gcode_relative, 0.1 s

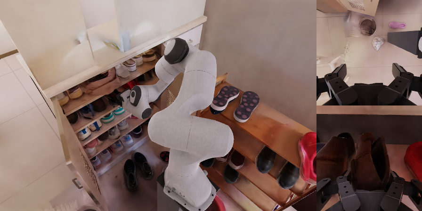R 671 -410 -72, 96 4 -28, 4 -100 0, 61. L 337 305 314, 1 -1 -100, -100 2 -1, 85. Camera -192 0 862, 49 -45 -75, -68 -74 0

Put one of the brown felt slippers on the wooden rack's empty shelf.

T1 G91 G1 X-15.5 Y-3.4 Z1.8 A-0.1 B-0.8 C-0.8 S45.4
